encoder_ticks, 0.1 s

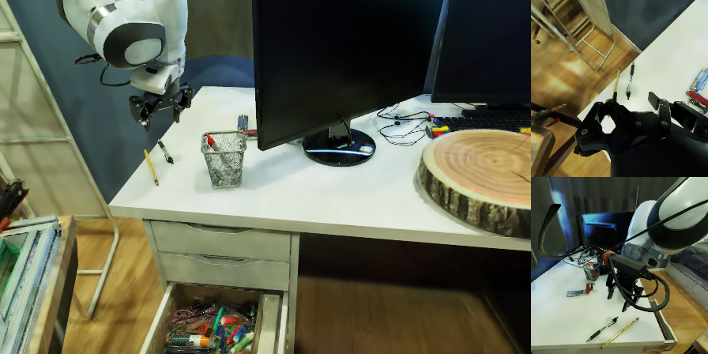R joints 21 29 36 -132 20 168 101, 505 -278 113, 37 15 -92, 37 -93 0, 72. Camera -317 -314 492, 79 -21 -57, -27 -96 -1
2283,2383,2460,543,2272,3964,3199,72

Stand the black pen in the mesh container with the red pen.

2310,2434,2443,555,2294,4034,3232,72
